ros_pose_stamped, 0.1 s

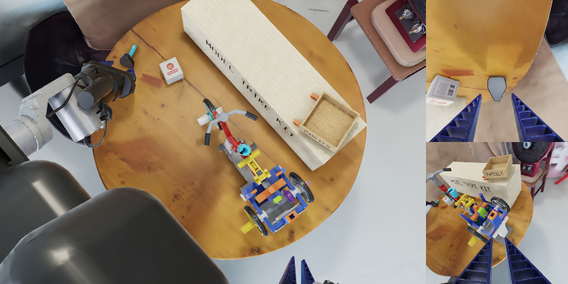R 248 -191 219, 63 55 -54, 51 -82 -25, 21. L 263 396 51, 46 24 -86, -47 88 0, 49. Camera 166 -33 1312, 11 12 -99, 74 -67 0
right_pose: {position: {x: 0.2479, y: -0.1908, z: 0.2192}, orientation: {x: -0.859, y: -0.181, z: -0.418, w: 0.234}}
right_gripper: {position: 0.0209}
left_pose: {position: {x: 0.2629, y: 0.3965, z: 0.0511}, orientation: {x: -0.232, y: 0.935, z: 0.066, w: 0.261}}
left_gripper: {position: 0.0487}

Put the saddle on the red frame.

right_pose: {position: {x: 0.2484, y: -0.1918, z: 0.2188}, orientation: {x: -0.859, y: -0.182, z: -0.417, w: 0.232}}
right_gripper: {position: 0.0213}
left_pose: {position: {x: 0.2666, y: 0.3990, z: 0.0446}, orientation: {x: -0.234, y: 0.936, z: 0.063, w: 0.256}}
left_gripper: {position: 0.0448}
